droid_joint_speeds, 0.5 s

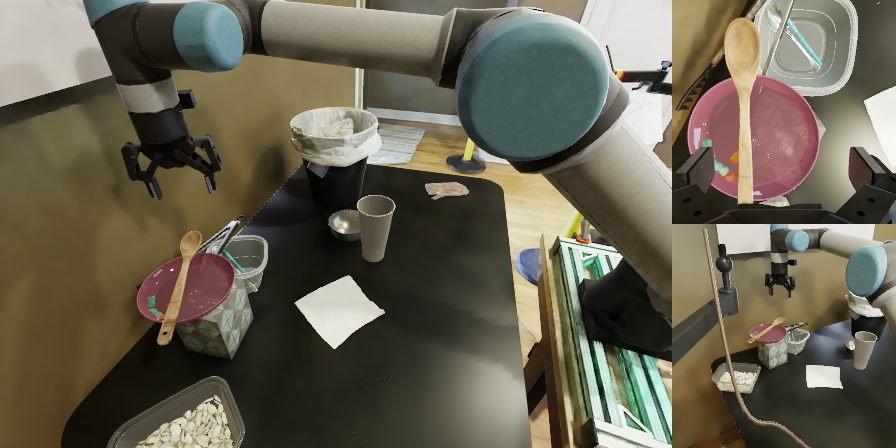R joints -175 -39 34 -85 -90 61, 805 207 335, 1 0 -100, -83 -56 0, 85. Camera 346 562 637, 33 -73 -60, -92 -39 -3

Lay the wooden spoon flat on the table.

[0.08, 0.23, -0.23, 0.01, 0.01, 0.12, 0.00]
